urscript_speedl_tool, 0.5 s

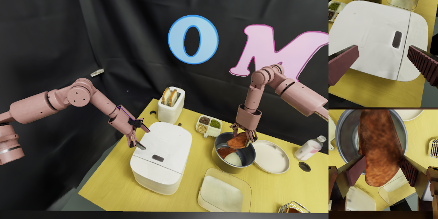R 366 636 419, 9 99 -14, 54 -17 -82, 59. L -74 578 383, 57 82 -8, -13 -1 -99, 81. Base. Camera 841, 0 71 70, 100 0 0

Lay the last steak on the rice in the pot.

speedl(in_tool([-0.001, -0.006, 0.048, 0.00, -0.01, 0.01]), a=5) # right
rq_move(198) # right
speedl(in_tool([0.000, 0.000, 0.000, 0.00, 0.00, 0.00]), a=5) # left
rq_move(0) # left
set_base([0.000, 0.000, 0.000])
